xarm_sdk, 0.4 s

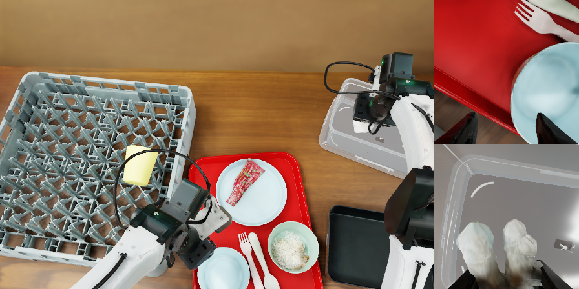R 552 -330 100, 36 -7 -93, -25 -97 -2, 39. L 205 90 93, 2 -31 -95, -73 -65 19, 46. Camera 65 38 891, 45 3 -89, 2 -100 -2
right.set_servo_cartesian([552.1, -330.3, 99.9, -178.7, -21.6, -14.7])
right.set_gripper_position(351)
left.set_servo_cartesian([204.9, 89.9, 93.2, 168.6, -13.8, -45.4])
left.set_gripper_position(409)

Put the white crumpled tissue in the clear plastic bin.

right.set_servo_cartesian([558.5, -328.3, 54.3, -178.1, -22.0, -13.5])
right.set_gripper_position(289)
left.set_servo_cartesian([201.9, 86.5, 96.0, 167.8, -14.8, -46.0])
left.set_gripper_position(404)
